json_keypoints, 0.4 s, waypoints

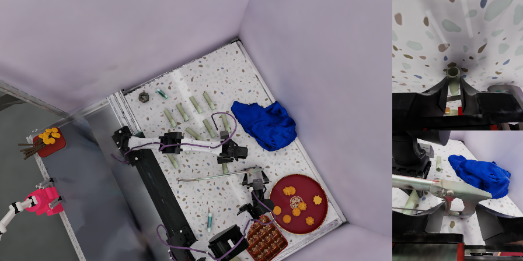R 470 -154 90, 44 89 -11, 89 -41 21, 72. L 380 -36 17, 1 -1 -100, 91 -42 1, 25. Camera 219 -13 1434, 9 13 -99, 84 -54 0
{"right": {"points": [417.3, -261.1, 103.2, 429.8, -135.3, 80.3, 511.0, -173.2, 100.0]}, "left": {"points": [378.7, -35.0, 136.7, 400.7, -45.1, 17.0, 359.6, -26.3, 16.4]}}

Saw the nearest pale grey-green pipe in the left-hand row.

{"right": {"points": [406.6, -251.8, 136.3, 437.6, -135.1, 115.2, 482.4, -156.0, 125.2]}, "left": {"points": [378.0, -33.5, 147.6, 388.9, -38.2, 27.8, 370.8, -29.8, 27.4]}}
